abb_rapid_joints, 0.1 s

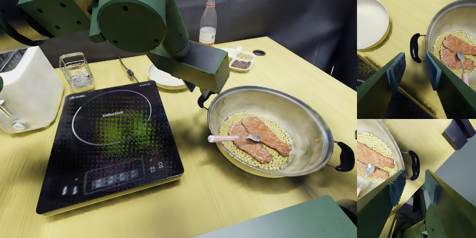R joints 91 43 -51 -121 150 92 99, 230 -395 145, -4 6 -100, -78 -63 -1, 33. L joints -23 105 -16 -87 -87 83 -55, 460 -148 130, 32 -40 -86, -78 -62 0, 33. Torso joints 388. Base. Head -14 47. Camera 144 -17 389, 66 -16 -74, -25 -97 -1
T_ROB_R: MoveAbsJ [91.1,43.5,-51.0,-120.6,150.2,92.2,99.0], vmax, fine, tool0;
T_ROB_R: g_MoveTo 33.2;
T_ROB_L: MoveAbsJ [-22.9,105.1,-16.4,-86.9,-86.6,82.6,-55.1], vmax, fine, tool0;
T_ROB_L: g_MoveTo 33.2;
Set_torso [388.1];
Set_base [0.0,0.0,0.0];
Set_head [-14.0,47.1];

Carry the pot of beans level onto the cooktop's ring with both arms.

T_ROB_R: MoveAbsJ [90.8,43.3,-51.3,-121.7,149.6,91.2,99.6], vmax, fine, tool0;
T_ROB_R: g_MoveTo 32.7;
T_ROB_L: MoveAbsJ [-22.5,105.3,-15.9,-86.3,-86.1,82.0,-54.7], vmax, fine, tool0;
T_ROB_L: g_MoveTo 33.1;
Set_head [-13.9,46.9];
